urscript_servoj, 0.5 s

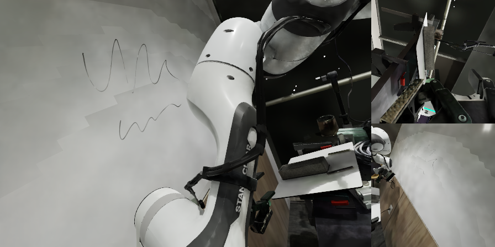R joints 31 70 23 -64 -44 49 -117, 410 216 123, -34 -93 -14, 19 -22 96, 49. Camera 247 609 428, 60 -78 -18, -76 -49 -43
servoj([0.5342, 1.2248, 0.3929, -1.1220, -0.7654, 0.8500, -2.0443])
rq_move(112)

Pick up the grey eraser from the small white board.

servoj([0.5782, 1.3589, 0.3648, -0.9844, -0.8114, 0.8789, -2.0717])
rq_move(110)
